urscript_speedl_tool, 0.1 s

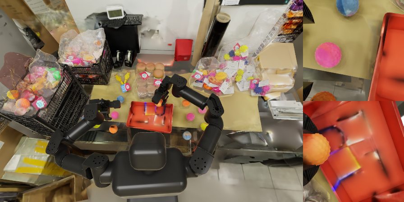R 45 1077 591, -14 99 -6, -85 -9 52, 47. L -317 1106 523, 11 98 18, 7 18 -98, 94. Camera 1198, -1 87 49, 100 1 0

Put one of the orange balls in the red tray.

speedl(in_tool([0.043, 0.011, 0.034, 0.00, 0.01, -0.10]), a=5) # right
rq_move(243) # right
speedl(in_tool([0.000, 0.000, 0.000, 0.00, 0.00, 0.00]), a=5) # left
rq_move(0) # left
